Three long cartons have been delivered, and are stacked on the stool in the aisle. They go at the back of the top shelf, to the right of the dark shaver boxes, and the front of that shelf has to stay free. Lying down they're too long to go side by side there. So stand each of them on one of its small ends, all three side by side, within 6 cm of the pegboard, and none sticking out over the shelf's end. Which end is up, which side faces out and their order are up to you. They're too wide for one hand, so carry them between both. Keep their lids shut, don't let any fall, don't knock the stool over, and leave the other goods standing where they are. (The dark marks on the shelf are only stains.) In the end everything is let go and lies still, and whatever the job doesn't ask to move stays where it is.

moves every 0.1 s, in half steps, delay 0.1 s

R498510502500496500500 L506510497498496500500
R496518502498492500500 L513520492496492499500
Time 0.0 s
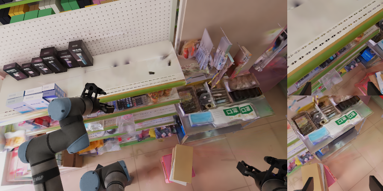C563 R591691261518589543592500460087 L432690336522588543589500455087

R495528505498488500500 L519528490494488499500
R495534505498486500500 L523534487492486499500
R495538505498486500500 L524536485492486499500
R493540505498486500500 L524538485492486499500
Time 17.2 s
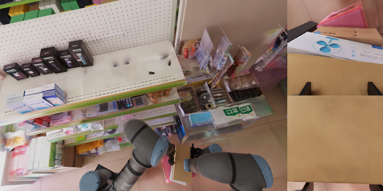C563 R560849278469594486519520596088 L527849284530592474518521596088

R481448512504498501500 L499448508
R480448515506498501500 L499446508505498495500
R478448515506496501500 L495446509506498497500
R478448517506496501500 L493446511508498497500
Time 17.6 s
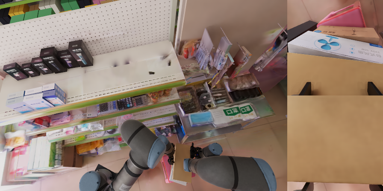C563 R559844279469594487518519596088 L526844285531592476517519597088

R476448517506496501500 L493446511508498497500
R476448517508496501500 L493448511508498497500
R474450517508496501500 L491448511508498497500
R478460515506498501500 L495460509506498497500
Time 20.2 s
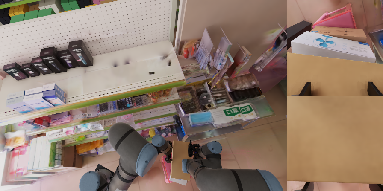C563 R555829284471595493514511598088 L521829288533593484514511598088

R474456517508496501500 L492452513508496497500
R474456517508496501500 L490454513508496497500
R474454519508496501500 L490452513508496497500
R472452520508496501500 L488452514508496497500
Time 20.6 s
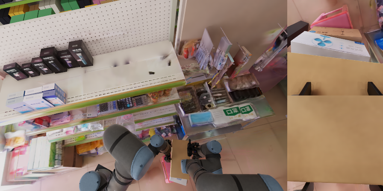C563 R553824286471596496513508599088 L520824290533593488513508599088

R472452520508496501500 L488450514510496497500
R470450520508496501500 L488450514510498497500
R470450520510496501500 L488450514510498497500
R472452520510496501500 L488452514510498497500
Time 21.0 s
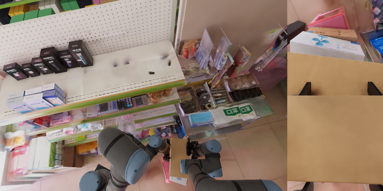C563 R551819288472596499512505599088 L518819291534594492511505599088

R472452520510496503500 L488452514508498497500
R472452520510496503500 L488452514508496497500
R470452520508496503500 L488452514508496497500
R470450518508496503500 L488452514510496497500
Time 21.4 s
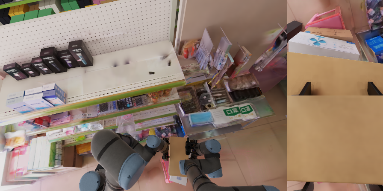C563 R549814290472596502510501599088 L516814293534594495510501600088

R470450518508496501500 L488450514510496497500
R470450518508496501500 L488450514510496497500
R470450518508494501500 L486450514510496497500
R470452518508494501500 L486452514510498497500
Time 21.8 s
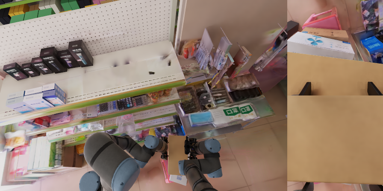C563 R547808292472596505509498600088 L513809294535594499508498600088

R470452518508494501500 L486452514510498497500
R470452520510496501500 L488452516510498497500
R470452520510496503500 L488450516510498497500
R470452520510496503500 L488450516510496497500
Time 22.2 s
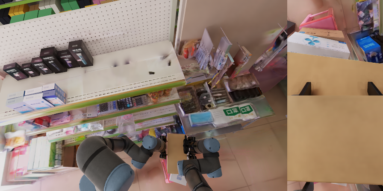C563 R545803294472596507507494600088 L511804296535593503507494600088

R472452518510496503500 L488450514508496499500
R470450518508494503500 L488450514508496497500
R470450518508494501500 L488450514508496499500
R468452518508494501500 L486452514508496499500
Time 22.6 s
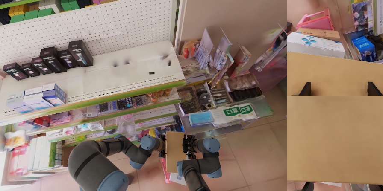C563 R543798296472595511506490599088 L509798298536593507505491599088

R468452518508494501500 L486452514510496499500
R470452518508494503500 L486452514510496497500
R470450518508496503500 L486452514510496497500
R470450518508496503500 L488450514510496497500
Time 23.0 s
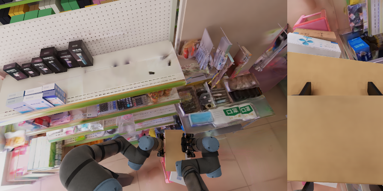C563 R541793298472595513504487599088 L507793299535593511503487599088

R470450518508496503500 L488450514510498497500
R470450518510494501500 L488450514510498499500
R468450518510494501500 L488450514510498499500
R468452518510494501500 L486452514510498499500
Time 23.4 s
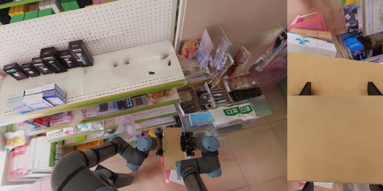C563 R539788301472595516502484599088 L505788301535592515502484599088

R468452518508494503500 L486452514508496499500
R470452518508496503500 L486452514508496499500
R470450518508496503500 L486452514508496499500
R470450516508494503500 L486450514508496497500
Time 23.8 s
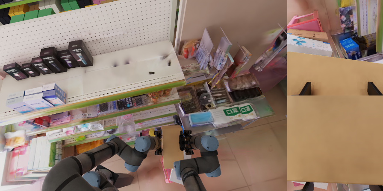C563 R536783303472594519500480598088 L503783303535592518500480598088

R470450516508494503500 L486450514510496497500
R470450516508494503500 L486450514510498497500
R470450516508494501500 L486452514510498499500
R470452516508494501500 L486452514510498499500
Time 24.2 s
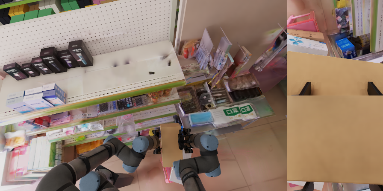C563 R534777305471593522499477597088 L501777304535591522498477597088

R470452516508494501500 L488452514508498499500
R472452516508496503500 L488452514508496499500
R472450516508496503500 L488452514508496499500
R472450518508496503500 L488450516508496499500
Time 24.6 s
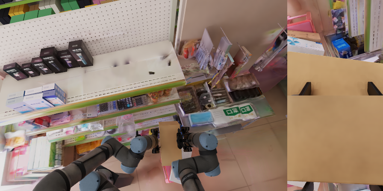C563 R532772307471593524497474596088 L499772306534590525497474597088

R472450518508494503500 L488450516510496499500
R470450518508494503500 L488448516510498499500
R470450518508494503500 L486450516510498499500
R470450516508494503500 L486450516508498499500
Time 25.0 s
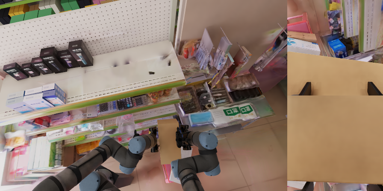C563 R530767309470592527496471595088 L497767307533590529495471596088

R470450516508494503500 L488450516508498499500
R470450516508494501500 L488450514508498499500
R470450516508494501500 L488450514508496499500
R470450516508496501500 L486450516508496499500
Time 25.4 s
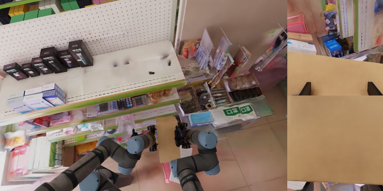C563 R528762311470591529494468594088 L495762309533589532494468595088

R472450516508496503500 L486450516508498499500
R472450516506496503500 L486450516508498499500
R470450516506494503500 L486450516508498499500
R470450516506494503500 L488450516508498499500
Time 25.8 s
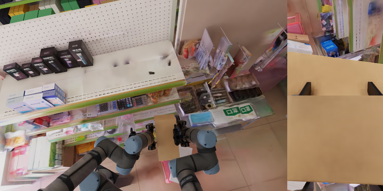C563 R526757313469590532493465593088 L492757311532588535493465593088

R470450516506494503500 L488450514508498499500
R470450516506494503500 L488450514508498499500
R470452516508494503500 L486450514508498499500
R470452516508494503500 L486450516508498499500
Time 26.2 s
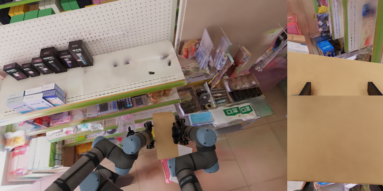C563 R524752316468589533492462592088 L490752312531587538492463592088

R470450516508494503500 L486450516508498499500
R470450516506494503500 L486450516508498499500
R470450516506496503500 L486450516508498499500
R470452516506496503500 L486452514508498499500
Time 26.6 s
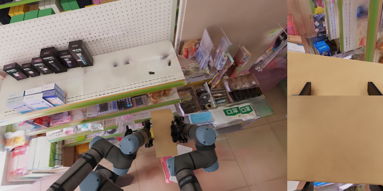C563 R521746318468588536491459591088 L488746314531586541491460591088

R470452514506496503500 L486452514508498499500
R470452514506496501500 L486452514508498499500
R470450514506494501500 L486452516508498499500
R470450516506494503500 L486450516508498499500
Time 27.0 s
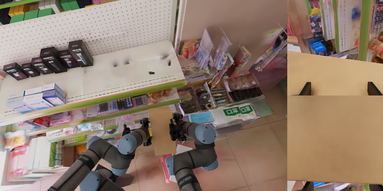C563 R519741320467587538490457590088 L486741316530585544489457590088

R470450516506494503500 L486450516508498499500
R468450516506494503500 L486450516508498499500
R470450514506494503500 L486450516508498499500
R470452514506494503500 L486452516508498499500
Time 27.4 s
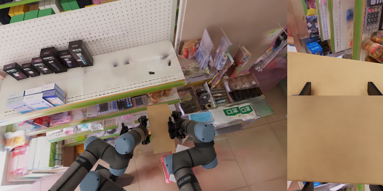C563 R517736322466585539488455588088 L484736318529584547488455588088

R470452514506496503500 L486452516506498499500
R470452514506496503500 L486452516506498499500
R470452514506496503500 L486452516506498499500
R468452514506496503500 L486452516506498499500
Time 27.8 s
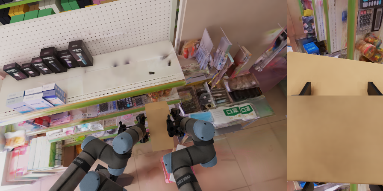C563 R515731325465584541488452587088 L482731320528583549487453587088

R468452514506494501500 L486452516506498499500
R468452514506494501500 L486450516508498499500
R468450514506494501500 L486450516508498499500
R468452514506494503500 L486452514508498499500
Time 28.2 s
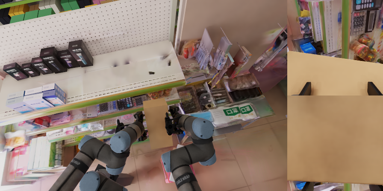C563 R513726327465583543487450586088 L480726322527581551486451586088

R468452514504496503500 L484452516506498499500
R468452514504496503500 L484452516506498499500
R468452514504496503500 L484452516506498499500
R468454514504496503500 L486452516506500499500
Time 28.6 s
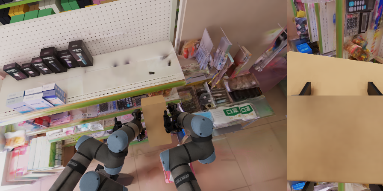C563 R510721329464582544486448584088 L477721324527580554485449584088

R468454514504496503500 L486452516506500499500
R470456514504496501500 L486452516506500499500
R470456514504496501500 L486452516
R470456514504496501500 L488452514506500499500
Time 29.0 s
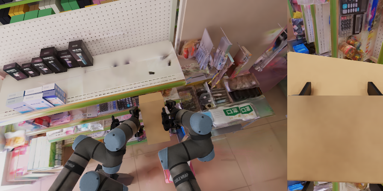C563 R508715332463581546486446583088 L475716326526579555485447583088

R470456514504496503500 L488452516
R468456514504496503500 L486454516506498499500
R468456516504496503500 L486454516
R468456516504494503500 L486454516506498499500
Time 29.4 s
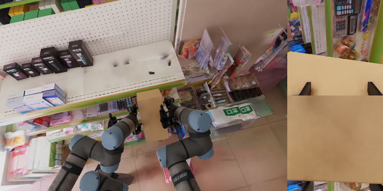C563 R506710334463580547485445582088 L473711328525578557484445582088

R468456516504494501500 L486454516
R468456516504496501500 L486452516506500499500
R470456514504496501500 L486452516
R470458514 L486454516506500499500
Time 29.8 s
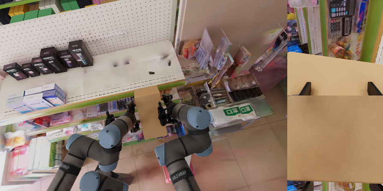C563 R503705336462579548484443581088 L471706330524577559484443581088

R468458514504496503500 L486454516
R468458516504496503500 L486454516506500499500
R468458516504496503500 L486454518
R468458516 L486454518506500499500
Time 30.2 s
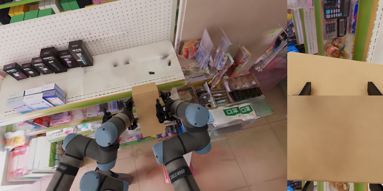C563 R501700339461578550484441579088 L468701332523576561483442580088

R468458516 L486454518
R468458516502496502500 L486454518506500499500
R468458516 L486454518
R468458514504496501500 L486454518
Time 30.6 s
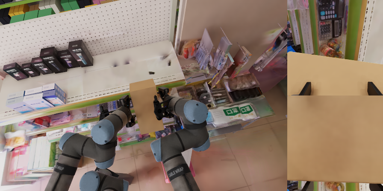C563 R499695341461577551484440578088 L466696334523575562483440578088

R468458516504496501500 L486454518506500499500
R466458516504496503500 L484456518
R466460516504496503500 L484456518506500501500
R466460516504496503500 L484456520
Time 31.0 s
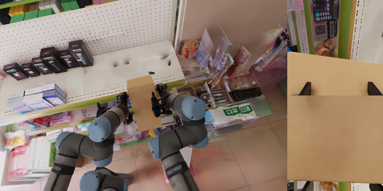C563 R496691344460576552484438577088 L464691337522574564483439577088

R466460516504496503500 L484456520
R466460516 L484456520506502499500
R466460516 L484458520
R466460516504496501500 L484458520506500499500
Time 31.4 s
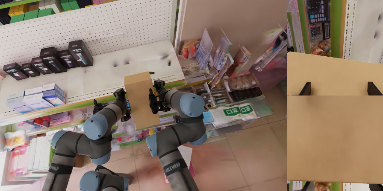C563 R494686347459574553484437576088 L461686339521573565483437576088

R466460518 L484458520
R464462519504496501500 L485458522506500499500
R464462519504496501500 L485460522506502499500
R464462519504496503500 L483460524506502499500
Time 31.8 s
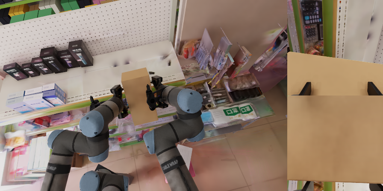C563 R491681349459573554483435574088 L458682342521572567483436575088

R464464519504498503500 L483460524506502501500
R462464519504498503500 L483460524506502501500
R462464521504498503500 L483460524506502501500
R462464519504496503500 L483462522506502499500
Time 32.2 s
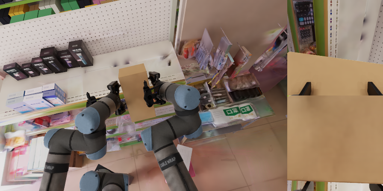C563 R488677352458572556484434573088 L456677345520570568483434573088

R462464521504496503500 L483462524506502499500
R462466521506496501500 L483464524506502499500
R460466521506496501500 L481464525506502499500
R460466521506498501500 L481464527508502501500
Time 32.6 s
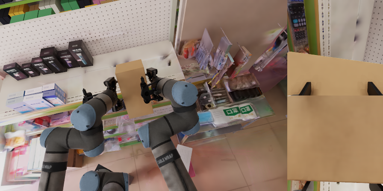C563 R486673356458570557484432571088 L453673348520569570483432571088

R466474516 L486472520506502499500
R473482509 L492480513
R478488503 L499486508
R482494498 L502490504
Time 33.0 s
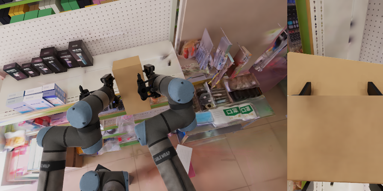C563 R483670358458569559484430570088 L450670351519567571484430570088

R485496496 L506492501
R485498496 L506494499
R485498494 L508496499
R485498494 L508496499
R487498494 L508496499
R487498494 L508496499
R487498494 L508496499
R487498494 L508496499
R487498494 L508496499
R487498494 L508496499
R480492503502496502500 L501490506502502500500
R473486509502496504500 L494484513504502499500
R466480516504496503500 L487478522506502501500
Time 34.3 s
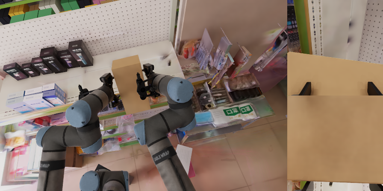C563 R482669359458568560484430569088 L450669352519567572484430570088

R460476521506496503500 L481474527508502501500
R457474524506496503500 L479472529508502501500
R457472526508496503500 L480470531510502501500
R457472528508498503500 L480470531508502501500
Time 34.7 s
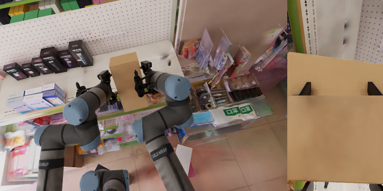C563 R480667362457567561484428568088 L447667355519565573484428568088

R457474526508498503500 L480470531508502501500
R455476526508498503500 L478474531508502501500
R455478528508498503500 L478476533510502501500
R453480528508496503500 L476478533510502501500
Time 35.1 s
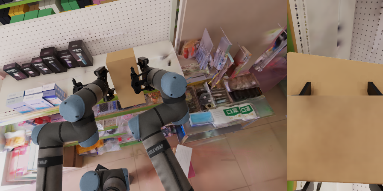C563 R476664366457564563485426565088 L444664358518563575485426566088

R453482528509496505500 L476480535510502501500
R451484528509496505500 L476480535510502501500
R451484528509498505500 L476480535510504501500
R451484530508498503500 L476482535510504501500
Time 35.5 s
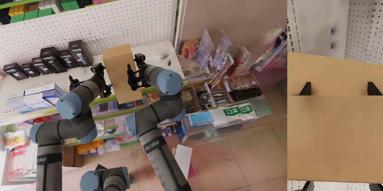C563 R473662370456561566486423562088 L440662363517560578485424563088

R453484528506498503500 L476482533510504501500
R453488528508498503500 L476484533510504501500
R451490528508498503500 L476488533510502501500
R451492530508498503500 L476490535510502501500
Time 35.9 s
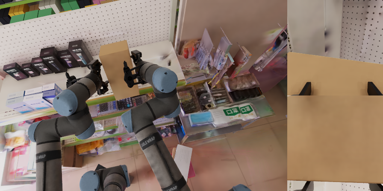C563 R469660375456559568487421560088 L436660367517558580486421560088

R449494531508498503500 L476492535510502501500
R449496531508498503500 L477496537510502503500
R451498530508498503500 L477496537510504503500
R451498530508496503500 L477496537510504503500
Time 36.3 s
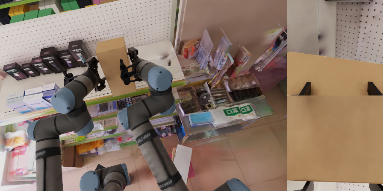C563 R465659379456556570487419557088 L432660372517555582487419557088

R451498528508496503500 L476496535510504501500
R449500529510496503500 L476498535510504501500
R449502529511498505500 L476500535510504501500
R449504529511498505500 L476502535510504501500
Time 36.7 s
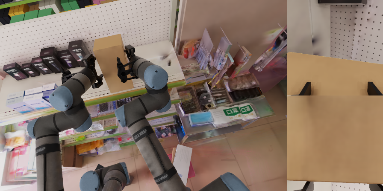C563 R461659384455553572488416553088 L428659376517552584488416554088

R449506531511498505500 L476504535512504502500
R449506531510498503500 L476504535512504502500
R451506530510498503500 L476506535512504502500
R451506528510498503500 L478506535512504500500
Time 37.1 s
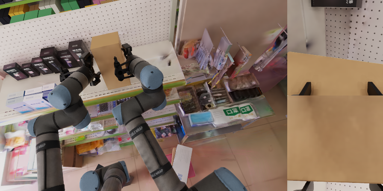C563 R457660388455549575489414550088 L424660381516548586489414550088

R451506528508498503500 L478506535510504501500
R451506528508496503500 L478508535510504501500
R451508528510496503500 L478508535510504501500
R451510528510496503500 L478510535510504503500
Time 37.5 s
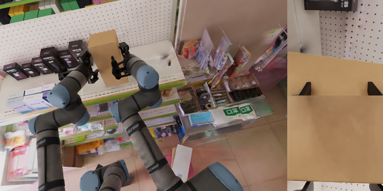C563 R454661393455545577490412546088 L421661385517544588490412546088

R451510528510498503500 L478510535512502502500
R451512528510498503500 L478512535512502502500
R451512528510498503500 L478512535512502502500
R451512526510498503500 L478512535512504502500
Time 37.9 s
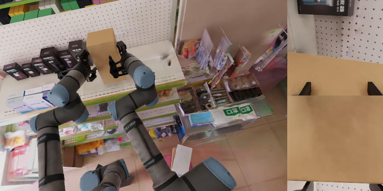C563 R450662397455541579491410542088 L417662390516540590491410542088

R451512526510498503500 L480510535510504503500
R451512526510498503500 L480512535510504501500
R451512526510498503500 L480512535510504501500
R451514526510496503500 L480514535510504501500
